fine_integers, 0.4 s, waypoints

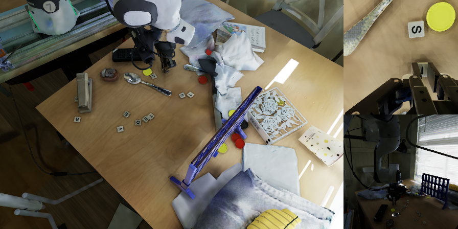R 398 235 18, -1 -1 -100, -98 20 0, 17. Camera 844 -68 676, -37 28 -89, 58 81 2
39839,23527,1792,19757,-24304,24,1671

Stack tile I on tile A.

39922,23672,1790,19798,-24368,21,3598
